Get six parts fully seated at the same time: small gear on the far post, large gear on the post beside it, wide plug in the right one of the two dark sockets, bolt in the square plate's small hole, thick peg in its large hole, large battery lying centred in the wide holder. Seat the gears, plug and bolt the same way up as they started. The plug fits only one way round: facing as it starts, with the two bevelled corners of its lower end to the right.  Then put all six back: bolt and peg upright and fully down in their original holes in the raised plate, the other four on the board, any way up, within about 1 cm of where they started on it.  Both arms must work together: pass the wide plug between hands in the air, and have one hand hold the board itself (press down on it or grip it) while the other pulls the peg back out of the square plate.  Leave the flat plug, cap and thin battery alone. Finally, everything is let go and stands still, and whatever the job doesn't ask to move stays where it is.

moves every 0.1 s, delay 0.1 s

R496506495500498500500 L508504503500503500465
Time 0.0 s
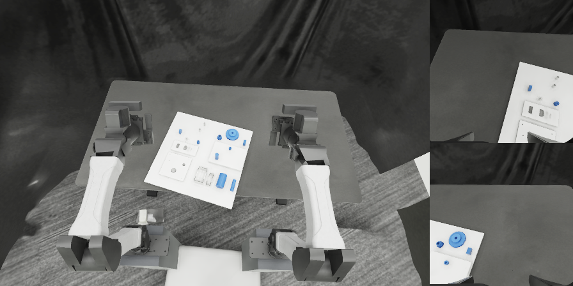C561 R560681360503562579600500496074 L433685364501566575600499499073

R493512490500495500500 L515508506500505500465
R488523481499492500500 L526515510500509500478
R483532474497488500500 L536524513499512500500
R481533475497487500500 L536531513497512501507
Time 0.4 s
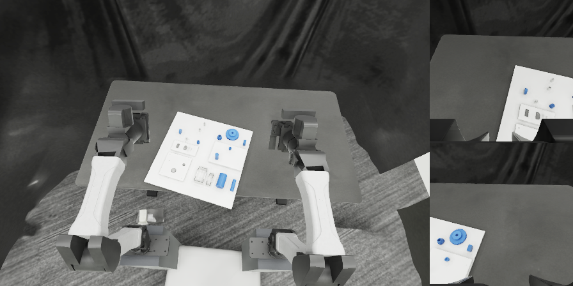C561 R559684357501561579600499499074 L437684366505563577600499494036

R479533476498486500500 L537536513496513501500
R478533476499485500500 L537535513497513501500
R477534474499484500500 L540533514498514501500
R483525482499488501500 L529527510498511501500
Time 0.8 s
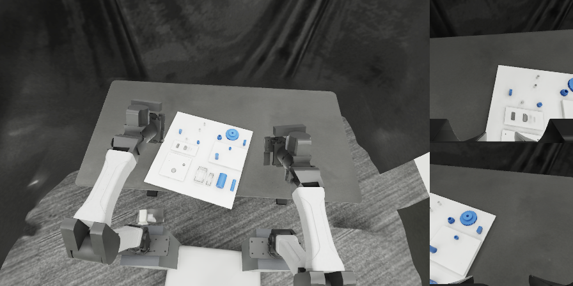C561 R554694348492563578599499511074 L448691371514564575598500482038

R485523484499489501500 L529527510498511501500
R484523485499489500500 L531528510498512501500
R482530479498487500500 L539533511498514501500
R485524483497490500500 L532530506497512501500
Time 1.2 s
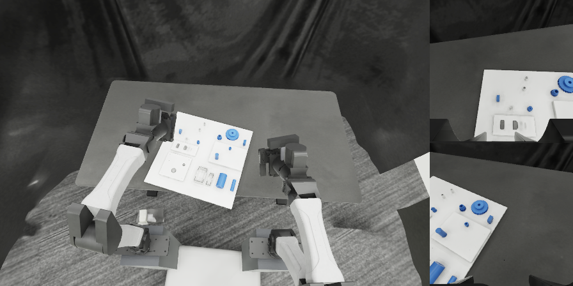C561 R550700342484562576598500521074 L457696375522563574596500472038

R490519487498492500500 L531529507498512501500
R492515491498494500500 L532529508498513501500
R492517489498494500500 L539533511498515501500
R493515491498495500500 L531529507497512501500
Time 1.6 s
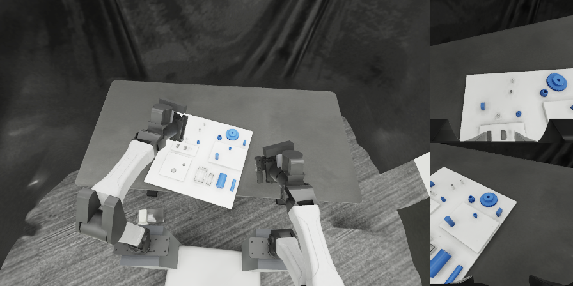C561 R547705339479563575596500528074 L467702378530564571592500461038

R494512493498496500500 L532524508499512500500
R496509496498497500500 L534518511501513500500
R497508497498497501500 L541520515501515500500
R497508497498498501500 L533518511500512500500
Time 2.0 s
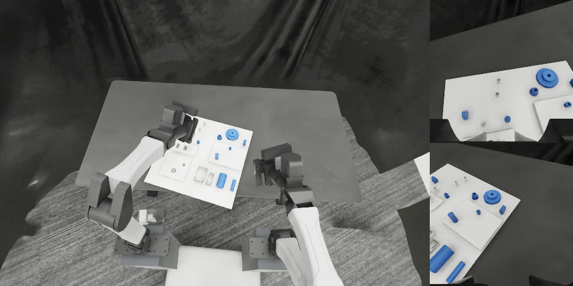C561 R546706337477563574595500530074 L476709381537565566587500451038

R497509497498498500500 L533520509500512500500
R498508497 L534521509500513500500
R500506498 L541524513500515500500
R500502499 L533521508500513500500
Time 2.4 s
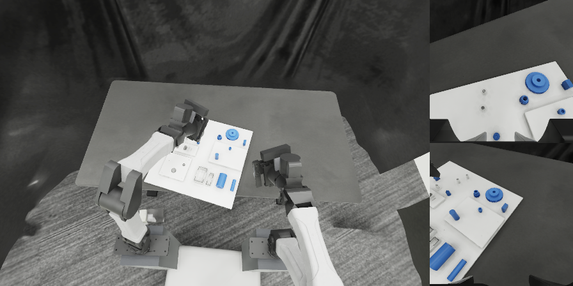C561 R546707337476564573595500531074 L485714385544565562581500442038

L530525506499512501500
L527525505499511501500
L529526508500511500500
L527527505499510500500
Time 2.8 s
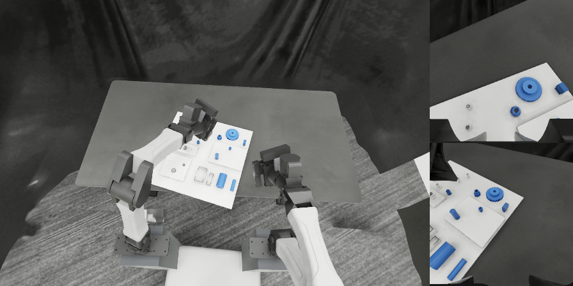C561 R545708337476564573595500532074 L494719389550564558575501434038

L522525501499509501500
L518522501499507501500
L515519501499506500500
L513518500499505500500
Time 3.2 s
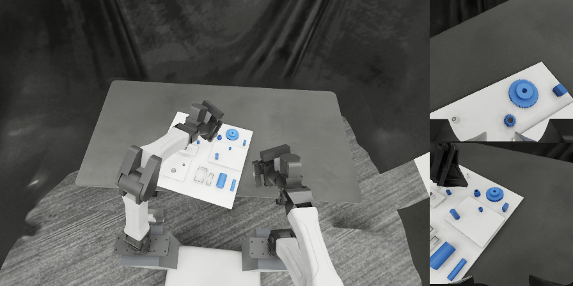C561 R545708337476564573595500532074 L499724391554565554571501429038

L511517499499505500500
L511518498499504501500
L512518498499504501500
L513519498498503501500
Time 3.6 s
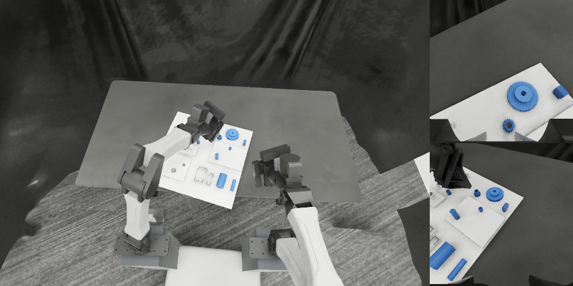C561 R545708337476564573595500532074 L501726392555564554569501428038

L510517497498503501500
L507515497498502501500
L504513497
L504513497
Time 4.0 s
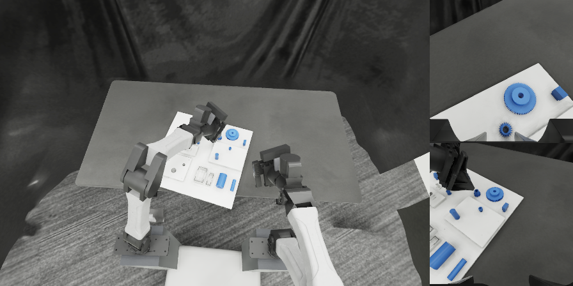C561 R545708337476564573595500532074 L503728392556564553568501427038

L504513497498502501500
L503514497498502501500
L503512496498502501500
L503509496
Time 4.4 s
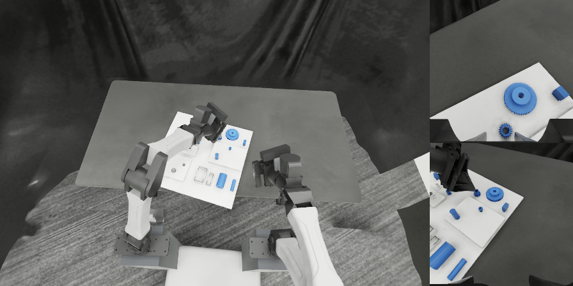C561 R545708337476564573595500532074 L503729392556564553568501427038

L502504497
hold
hold
hold
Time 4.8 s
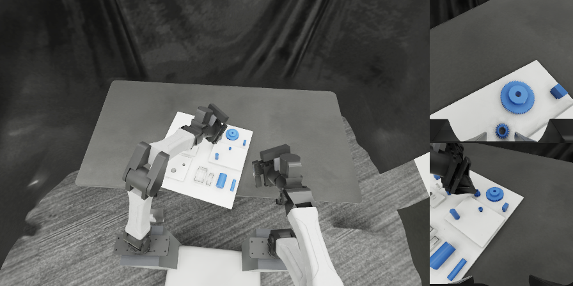C561 R545708337476564573595500532074 L504730391557565551567500426038

L498501500
L498501500
L498501500
L498501500
L498501500
L499501499
L499501499
L501506501
L503510502
L504510502
L505510502
L506506503
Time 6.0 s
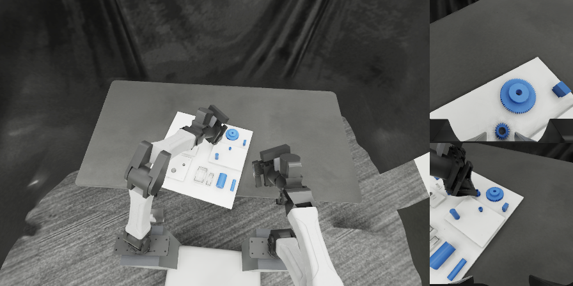C561 R545708337476564573595500532074 L504734391556566550567500425038

L508504504
L508503504
L508503503
L507502504
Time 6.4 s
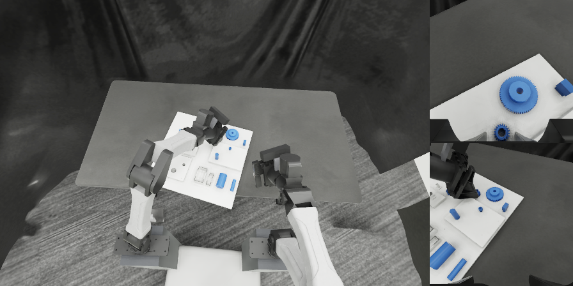C561 R545708337476564573595500532074 L505737391556566550566500425038

L506500504
L505499504
L505498503
L505498502
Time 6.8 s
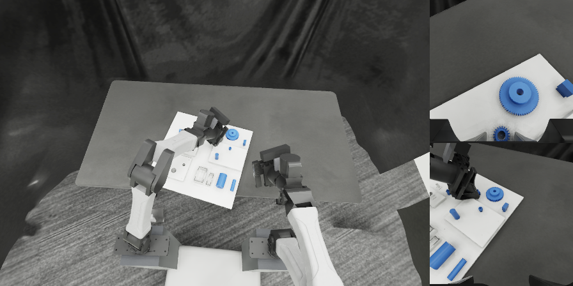C561 R545708337476564573595500532074 L506737392557565550566500425038

L505498502
L504498502
L504498502
L503498502
L501498502
L500498502
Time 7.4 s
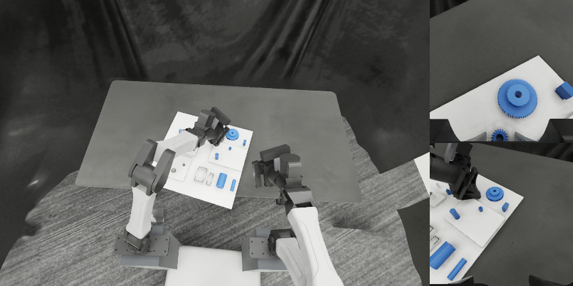C561 R545708337476564573595500532074 L507737392557565550566500425038

L499498502
L499498501
hold
hold
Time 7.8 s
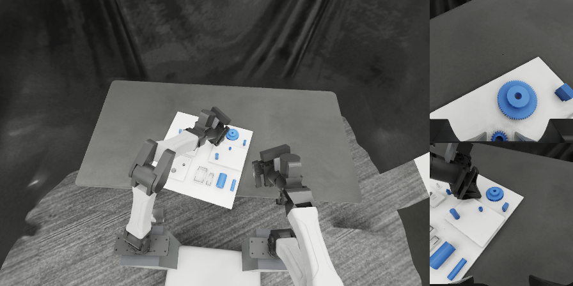C561 R545708337476564573595500532074 L507737392557565551566500425038

hold
L499500500500500500462
L499500500500500500462
L499500500500500500476
L499500500500500500482
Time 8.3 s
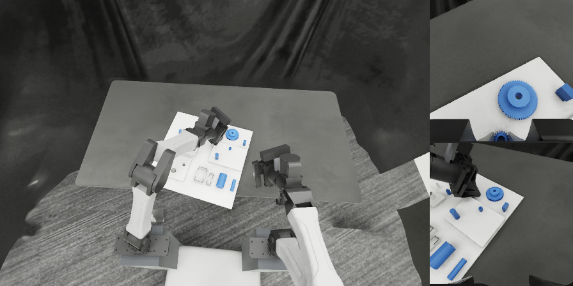C561 R545708337476564573595500532074 L507737392557565551567500425018

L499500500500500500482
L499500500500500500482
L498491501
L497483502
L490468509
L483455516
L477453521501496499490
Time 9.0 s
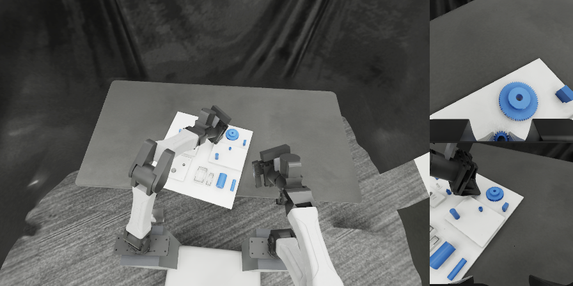C561 R545708337476564573595500532074 L506735394556565551567500426018

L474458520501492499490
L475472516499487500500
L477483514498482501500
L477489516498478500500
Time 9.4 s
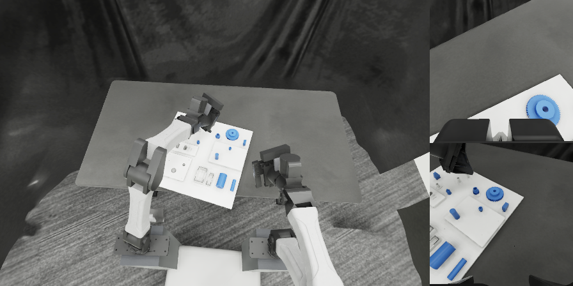C561 R545708337476564573595500532074 L499725403551564558574501433000

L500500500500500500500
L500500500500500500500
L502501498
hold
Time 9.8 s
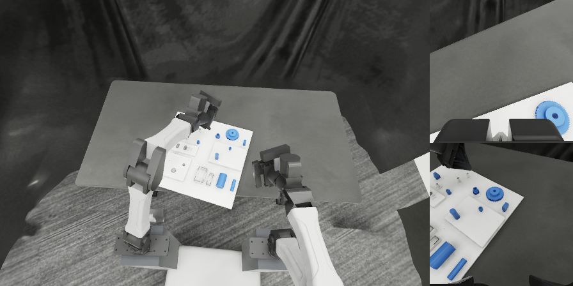C561 R545708337476564573595500532074 L497724405547564562579501439000

hold
L503497492
L507493484499499500500
L508498475498496500538
L510501468498495500538
L511498468500494499531
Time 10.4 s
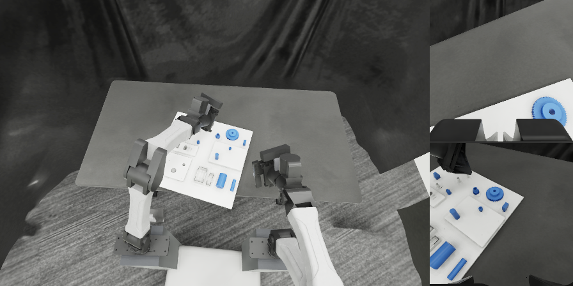C561 R545708337476564573595500532074 L498726401545566560580500440018

L507492480502495498510
L504491490503495498500
L502492496504495498500
L503494495504496498500
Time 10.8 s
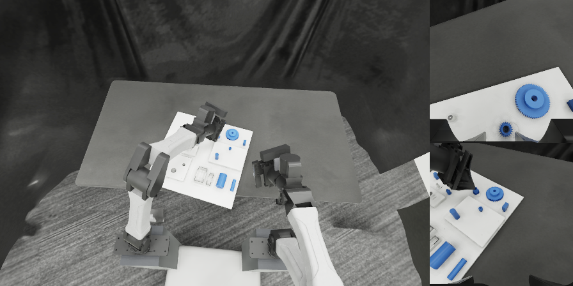C561 R545708337476564573595500532074 L501730393543568560582499443039

L503495493503497498500
L505494493502498498500
L506492496503498498500
L506492498503498498500
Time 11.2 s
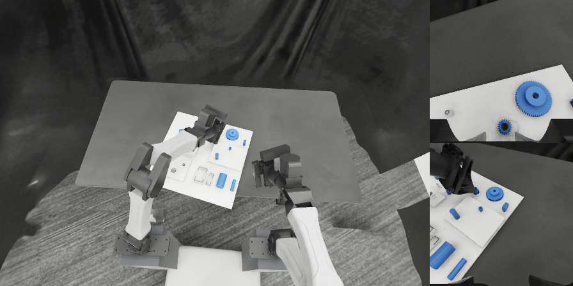C561 R545708337476564573595500532074 L501732392541567561584499445039

L506495498502499498500
L505497497
L503498496
L502498496
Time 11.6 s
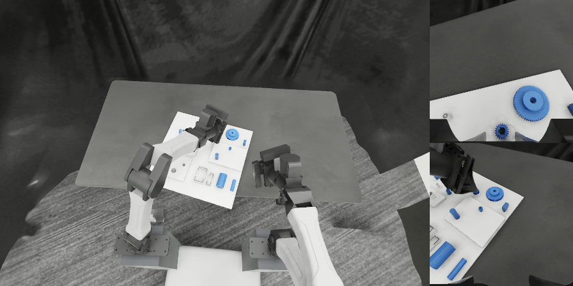C561 R545708337476564573595500532074 L503731393541566563584499446039

L501499496
L501499495
L501499495
L501499496
L500497497
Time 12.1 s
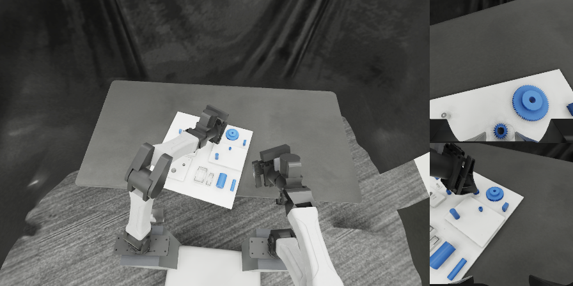C561 R545708337476564573595500532074 L503732392541566563584499446039

L500495500
L499495500
L500494501
L500495501
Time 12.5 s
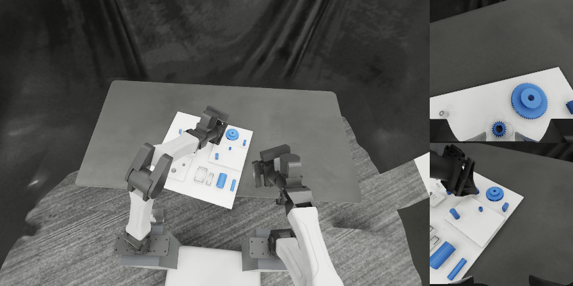C561 R545708337476564573595500532074 L503732391541566563584499446039

L500496501
L500498501
hold
hold
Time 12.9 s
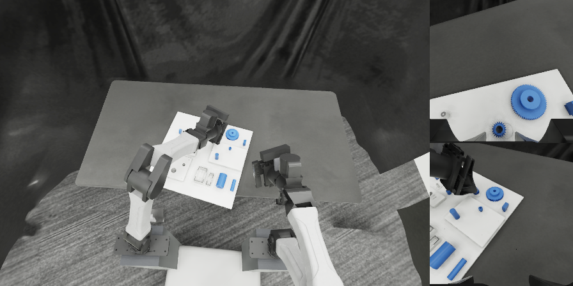C561 R545708337476564573595500532074 L503731392541565563584499446039

hold
L501504503
L502508505
L502508506
L503511507
L503514508
L504517508
L503519508
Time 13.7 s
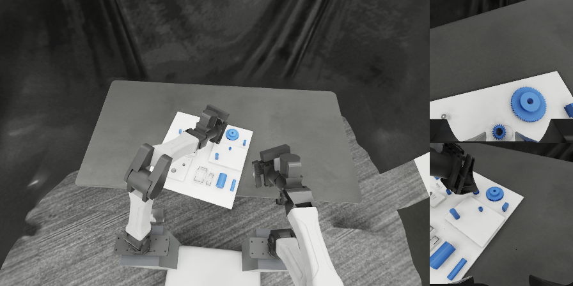C561 R545708337476564573595500532074 L504731392542564564584499446039

L503520507
L503520507
L503517507
L502515507
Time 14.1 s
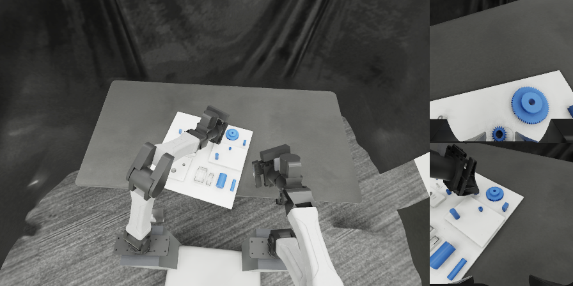C561 R545708337476564573595500532074 L504733393542565564584499446039

L502513506
L502512506
L502512505
L501513505
L501512503
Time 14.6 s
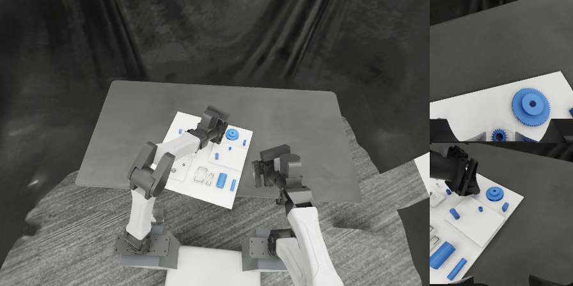C561 R545708337476564573595500532074 L505734394542564564584499446039

L500509501
L500503501
L501498501
L501497501
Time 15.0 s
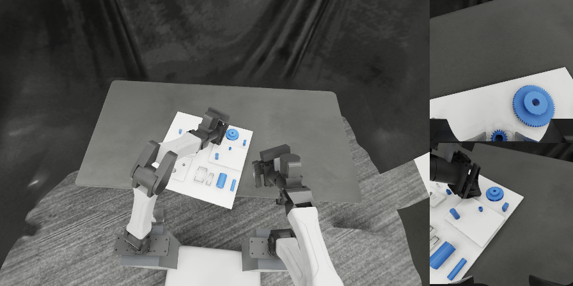C561 R545708337476564573595500532074 L505737394541566563584499446039

hold
hold
hold
L500500499500500500461
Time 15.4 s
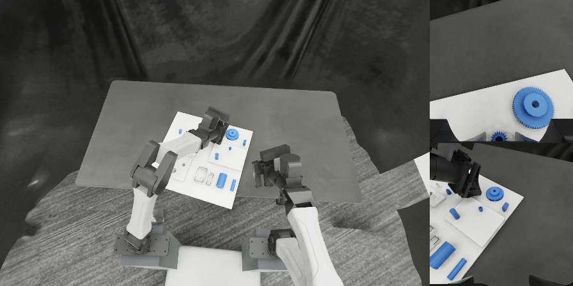C561 R545708337476564573595500532074 L505737394542565563584499446039

L500500499500500500461
L500500500500500500476
L499500500500499500483
L499500500500500500483
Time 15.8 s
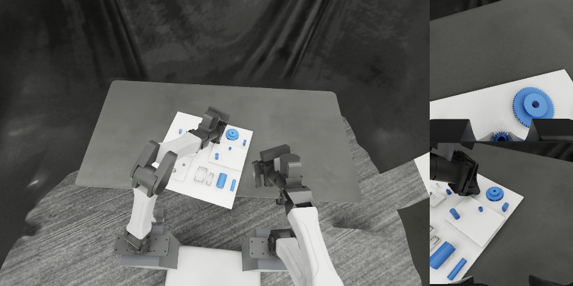C561 R545708337476564573595500532074 L505737394541565563584499446018

L500500499500500500483
L498491500
L497482502
L489467510
L482451517
L473453526501496500490
L467461528501493500490
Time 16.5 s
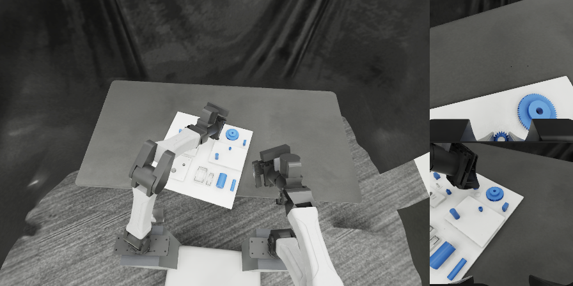C561 R545708337476564573595500532074 L503731399541565564585499447018

L469474522499492501490
L474492515497493502490
L480503511497493502490
L483513508497494502490
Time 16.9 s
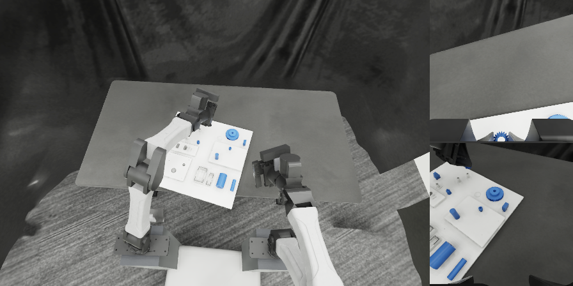C561 R545708337476564573595500532074 L494721408536562569589499454018

L486519505496494503490
L488521504496495503490
L490518504497496502490
L491515504498497501490
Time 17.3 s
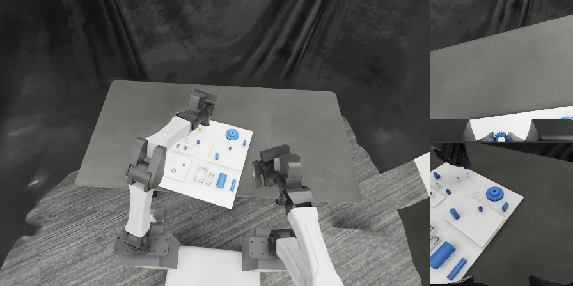C561 R545708337476564573595500532074 L491725410533564569591500457018

L492511504
L493512504
L493514503
L494516502
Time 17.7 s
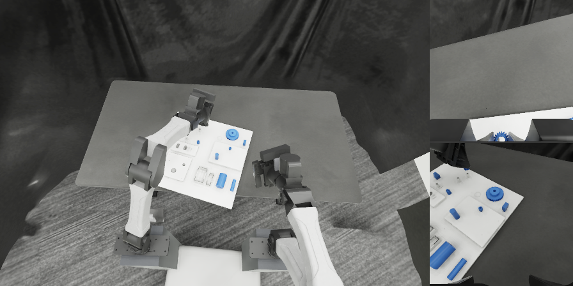C561 R545708337476564573595500532074 L490726411532564570591500459018

L494516500
L494515498
L494514497497499501490
L495514497497499501490
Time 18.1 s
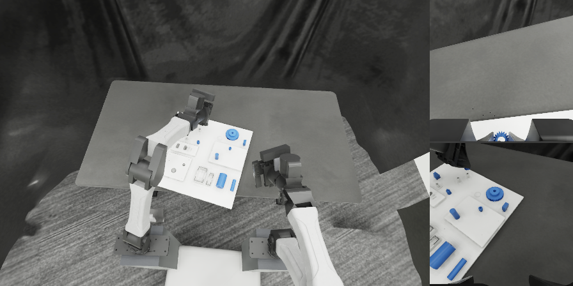C561 R545708337476564573595500532074 L490727412532563571591500459018

L495514497497499501490
L495514497497499501490
L495513497497499501490
L496509497
L499504499
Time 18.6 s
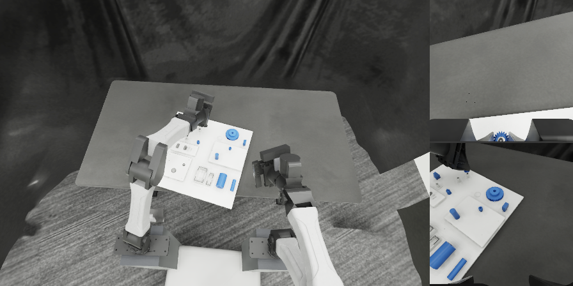C561 R545708337476564573595500532074 L489730411531565569591500460018

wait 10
L500500499
L501502498499500501490
L501504497
L501506497498500501490
L500508496
